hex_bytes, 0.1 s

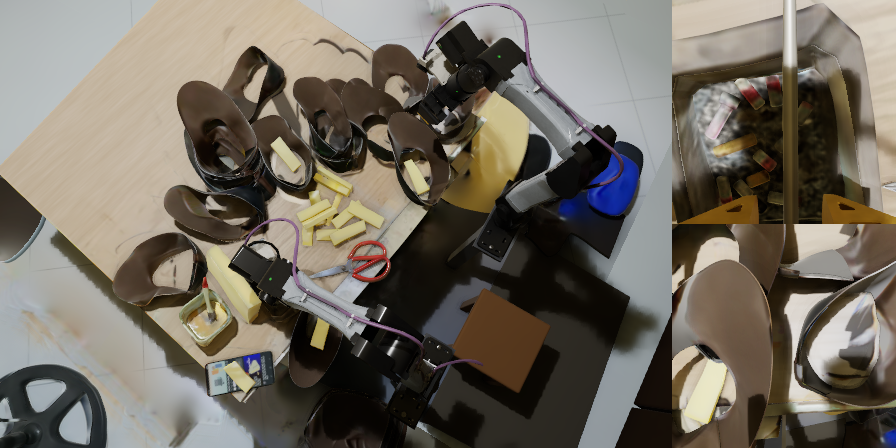R 240 1033 573, -23 95 21, 69 0 73, 92. L -142 1177 178, -13 98 17, 83 2 56, 21. Camera 1251, 0 97 26, 100 0 0

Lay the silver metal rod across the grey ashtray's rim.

80080080080080080001180F7FE78C800800800C40
